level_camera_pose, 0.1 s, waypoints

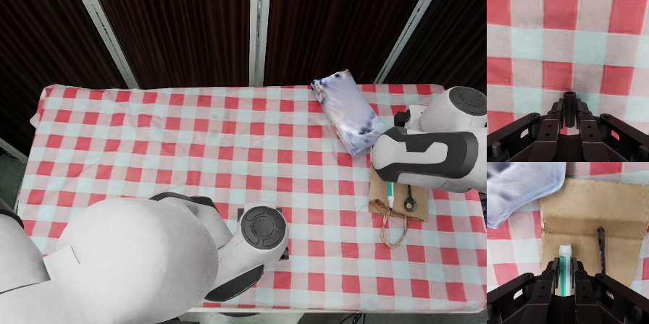R 364 846 329, -3 100 -1, 99 3 -12, 14. L 24 866 121, 0 100 0, 100 0 0, 14. Camera 895, -1 92 39, 100 1 0
R591711332497600499599503488014 L506717280500600500600500500014

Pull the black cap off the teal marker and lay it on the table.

R592714334500600500599500486000 L506717280501600500600499500000
